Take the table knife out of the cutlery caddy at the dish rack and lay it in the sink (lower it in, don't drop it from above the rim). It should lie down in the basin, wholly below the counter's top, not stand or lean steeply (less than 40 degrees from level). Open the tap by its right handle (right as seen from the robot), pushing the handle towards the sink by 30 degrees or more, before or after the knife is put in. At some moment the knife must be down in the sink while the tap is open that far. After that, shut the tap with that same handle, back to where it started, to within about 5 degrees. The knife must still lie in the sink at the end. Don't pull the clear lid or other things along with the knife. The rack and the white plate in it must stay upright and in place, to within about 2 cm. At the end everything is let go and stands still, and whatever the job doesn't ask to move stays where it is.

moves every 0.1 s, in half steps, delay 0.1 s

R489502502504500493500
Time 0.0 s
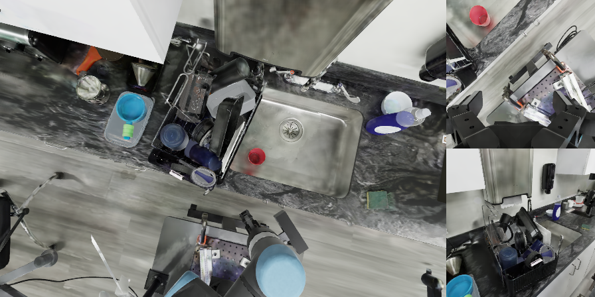C583 R511678217500600500552500415085

R478504505509498487500
R450510511519496474491
R433516516525494464491
R409522520536494452483
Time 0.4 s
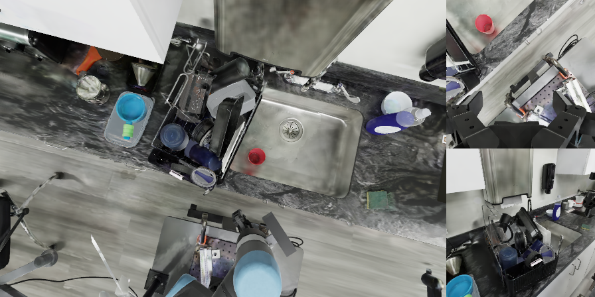C583 R506679218511599508553501415080

R401522522537492445491
R392524524541492443484
R394524525539492442492
R397534531541492443484
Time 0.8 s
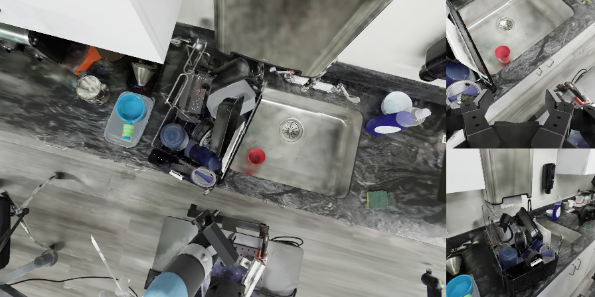C583 R488682223542584533558502418064

R401542539539492442491
R417554549535494449487
R429560552531494451495
R458554544522496466495
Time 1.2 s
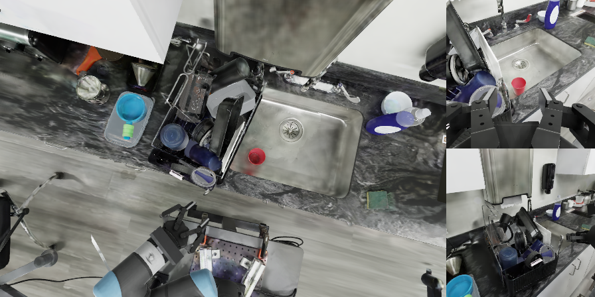C583 R471689231565554553562502422049

R475544532512498477500
R495524516505500492500
R497514505
R501504498
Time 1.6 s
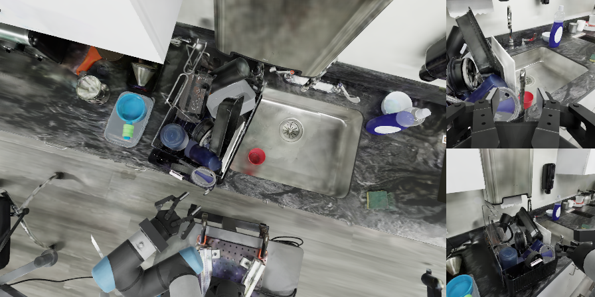C583 R466696237571540558563501422046

R500504496
R499504497
R499504497
hold
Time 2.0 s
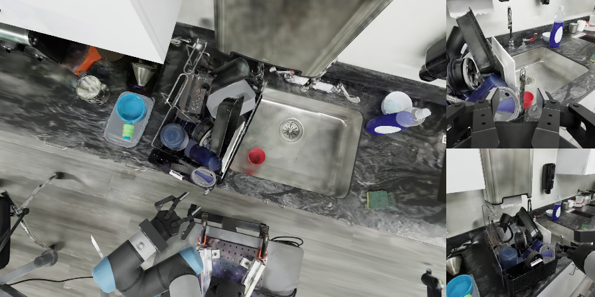C583 R466696237571540558563501423046

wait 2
R516508508
R530514517
R547522527498500499490
R551524532497500501490
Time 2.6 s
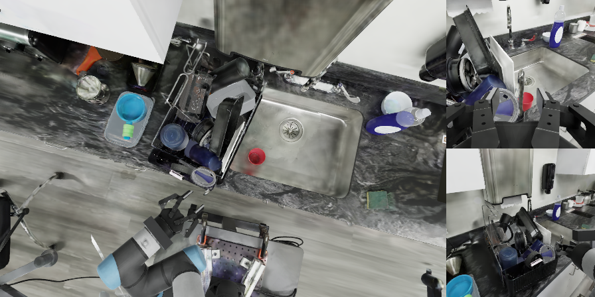C583 R470697239571540558563500423046

R546524532497500501482
R537520528500500500491
R521512516500500500464
R510506506500500500472
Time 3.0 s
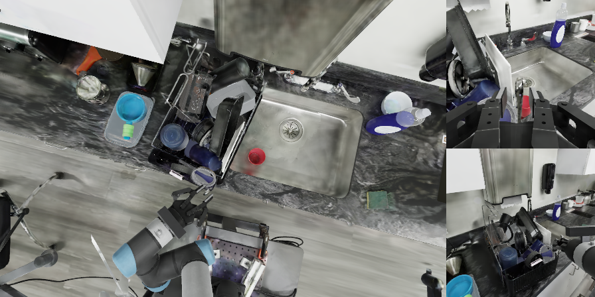C583 R477701244571541558563500423028

R500502500500500500472
R500502500500500500488
R500502500500500500490
R500502500500500500490
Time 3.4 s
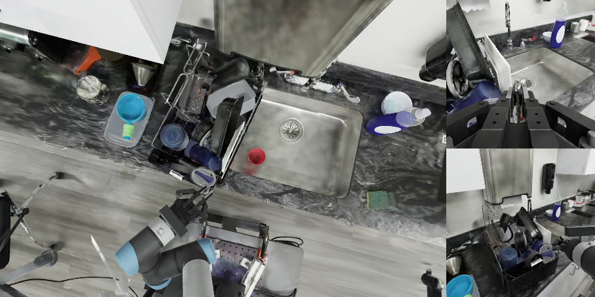C583 R478701244571540558563500423010

R500502500500500500490
hold
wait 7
R500486500
R500472500
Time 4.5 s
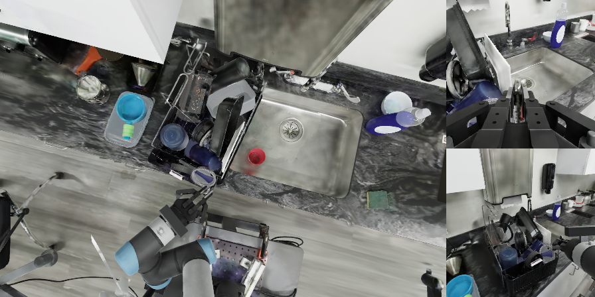C583 R478701244571540558563500423010

R500438500
R500416500
R500390500
R502382501
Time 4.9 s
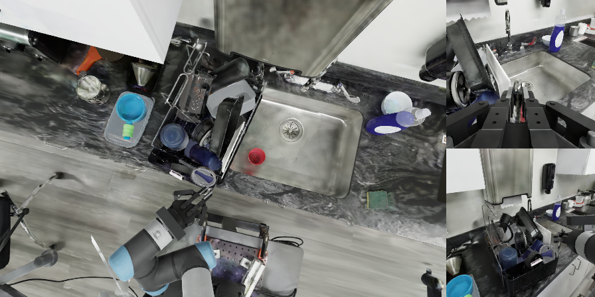C583 R478691244571541558563499423010

R501382503
R501388503
R499416502
R500438500
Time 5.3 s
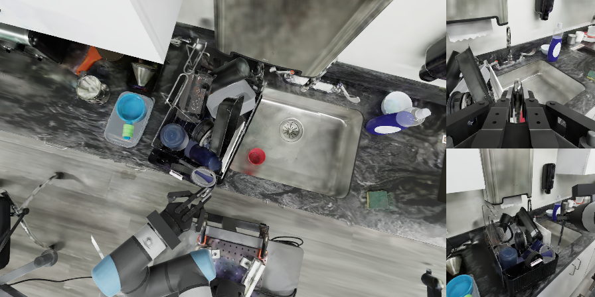C583 R478671244571541558563499423010

R500470500
R500484500
R500494500
R500494500
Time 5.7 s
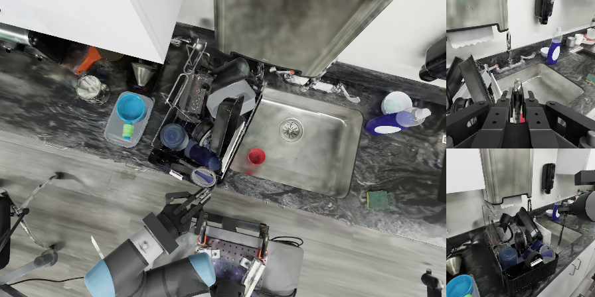C583 R478666244571541558563499423010

R500496500
hold
hold
R516500505498498506490
R530502509495498511490
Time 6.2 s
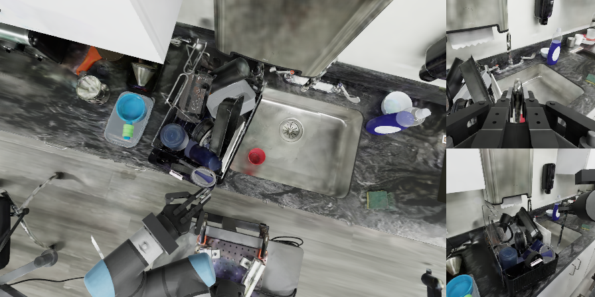C583 R478665244571541558563500423009

R566508519488496526490
R591514525485494535490
R623524534479490548490
R634532539478490553490
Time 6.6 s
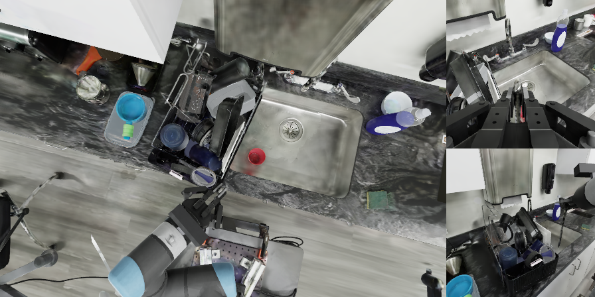C583 R491667248560557556565505425009

R643546544476490556490
R639554546477490554490
R633568547478490550490
R626576548479490548490
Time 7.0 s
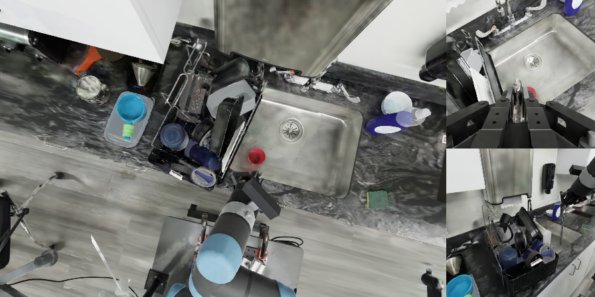C583 R516676256533581549566517427009

R619590548479492544490
R614596549479492544490
R605608548482494539490
R599614549483494537490
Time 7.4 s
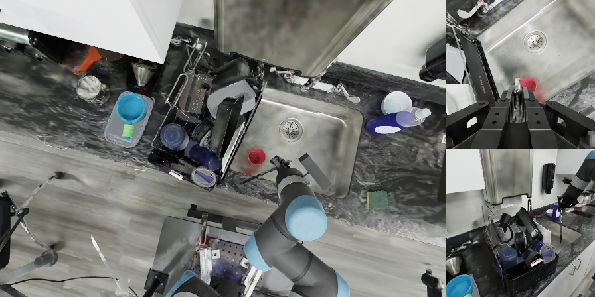C583 R537691265506592539564526428009

R593622548486494534490
R590624548486494534490
R587626546486494534490
R584626547486494534490
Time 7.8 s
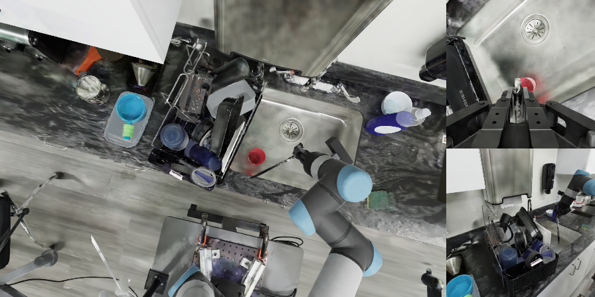C583 R555713274484594530560533428009

R584626547486494534490
R584628547487494532490
R582632543486494529490
R577636540487494527490
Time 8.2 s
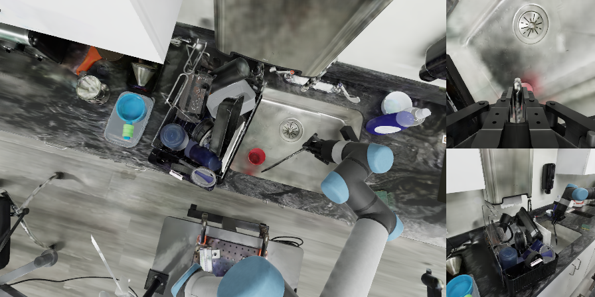C583 R570735283465591521556538427009

R565634532489496524490
R554630527493498519490
R540622519494498513490
R534620514495498511490
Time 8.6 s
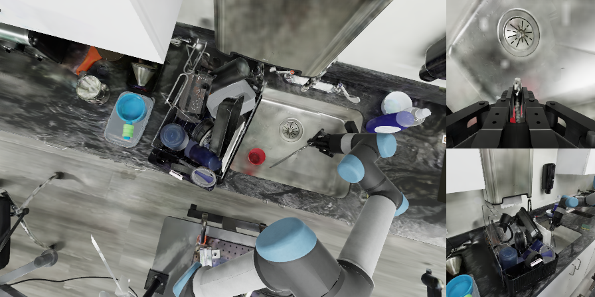C583 R582758289453587515553541426009

R525618509496498510490
R522620507497500508490
R515608502
R512594500
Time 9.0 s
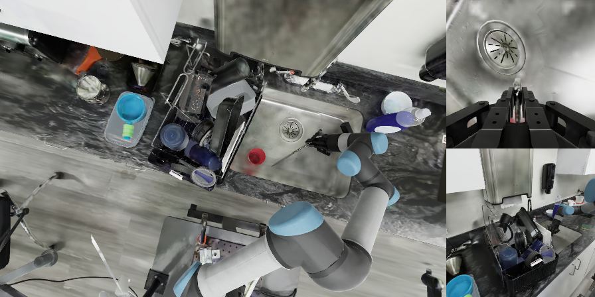C583 R587778291448585512552542425009

R506570499
R501554498
R499542497
R499540497
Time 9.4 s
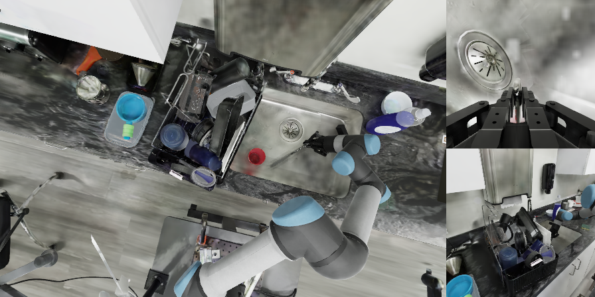C583 R588790292448585512551542425009

R499528497500500500532
R498516499500500500532
R498508499500500500532
R498506499499500502522
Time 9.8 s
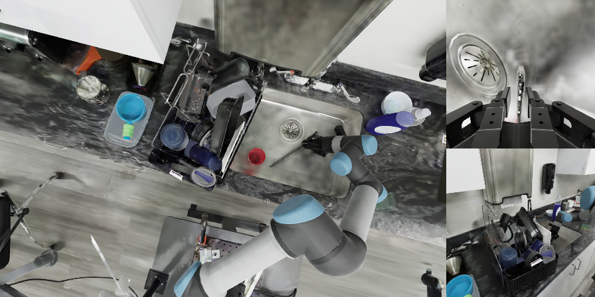C583 R588793292448585512552542425026

R497506498499500502509
R498508496
R497506498
R498504499
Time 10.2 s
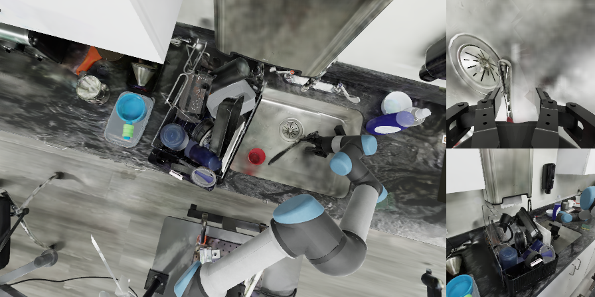C583 R588793292448585512551542425041

hold
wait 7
R508486498
R515472495
R531440496503494495500
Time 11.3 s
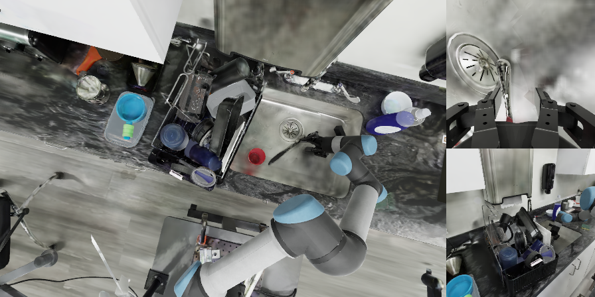C583 R589793291448584512551542425041

R542414501507490493500
R545392515517472480500
R540386526524458470500
R537382535531448463500
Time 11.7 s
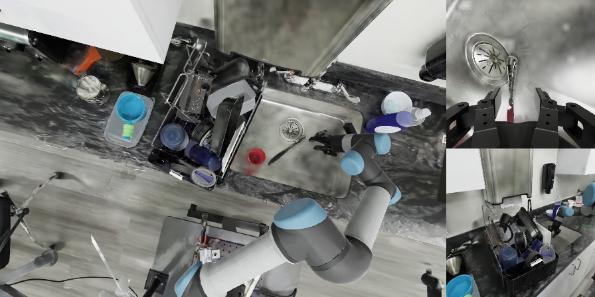C583 R595780292452587512562543434041

R536384537531448463500
R534384536532446461494
R531384537532446461494
R531382537531446463492
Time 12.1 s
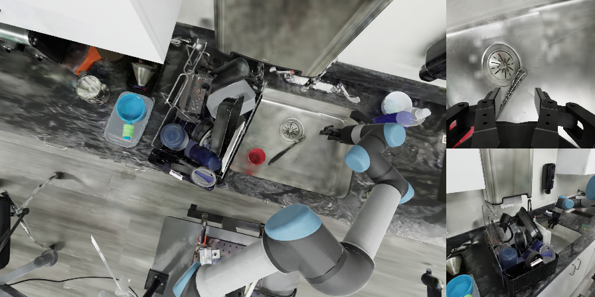C583 R601760298469594516588535467039

R531384537531446463500
R535390542531446463495
R539394546532446461500
R548416559530450464500
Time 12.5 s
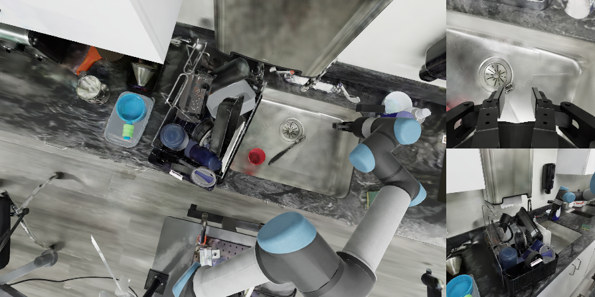C583 R607742305483595526599516505032

R553432565529452466500
R560458574527456470500
R561474575523460472500
R551490561517470480500
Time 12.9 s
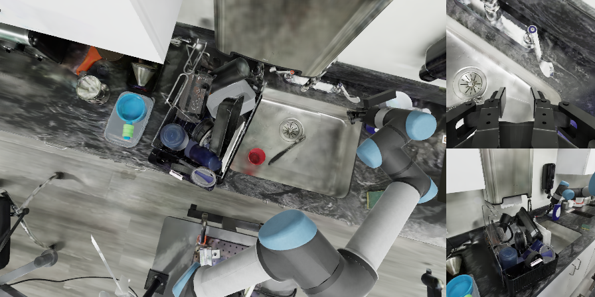C583 R617731317492592539593493535030

R537496545511480486500
R518498521507490493500
R509498508
hold
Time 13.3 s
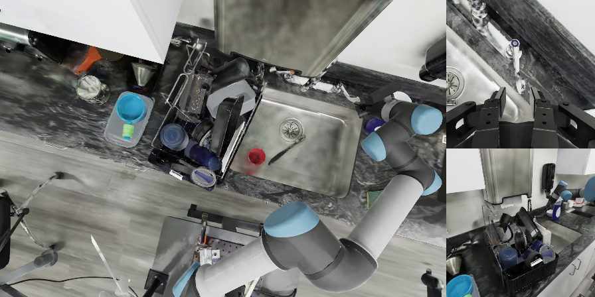C583 R623731324495589545587482545030

R500494500
R500494500
R500496500
R500494500
R500496500
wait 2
